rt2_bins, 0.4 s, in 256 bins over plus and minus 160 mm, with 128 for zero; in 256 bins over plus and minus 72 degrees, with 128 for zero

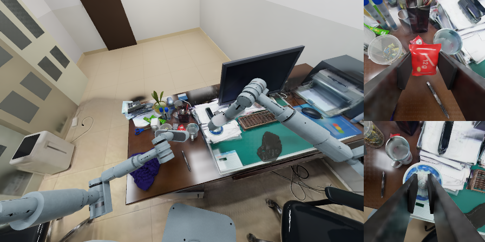R 661 -27 185, 27 22 -94, 64 -77 0, 17. L 622 185 127, 58 -1 -81, 3 -100 4, 45. Base. Head 14 54. Camera 261 12 777, 56 22 -80, 21 -97 -12

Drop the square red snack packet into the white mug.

0 128 128 128 128 128 128 225 163 87 135 130 90 91 135 128 128 128 128 128
